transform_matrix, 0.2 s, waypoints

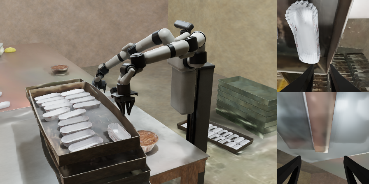R 373 -615 81, -20 -40 -89, 93 -37 -4, 65. L 487 432 352, -3 14 -99, -99 -17 0, 23. Camera 858 1644 914, -31 -89 -34, -94 33 0
right matrix: 0.313 0.928 -0.201 0.373 0.838 -0.370 -0.402 -0.615 -0.447 -0.043 -0.893 0.081; gripper: 0.065
left matrix: 0.167 -0.986 -0.027 0.487 -0.976 -0.169 0.136 0.432 -0.139 0.004 -0.990 0.352; gripper: 0.023

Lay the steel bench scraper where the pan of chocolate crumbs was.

right matrix: 0.312 0.927 -0.207 0.371 0.845 -0.370 -0.385 -0.606 -0.434 -0.055 -0.899 0.055
left matrix: 0.167 -0.986 -0.027 0.487 -0.976 -0.169 0.137 0.432 -0.140 0.004 -0.990 0.352; gripper: 0.024
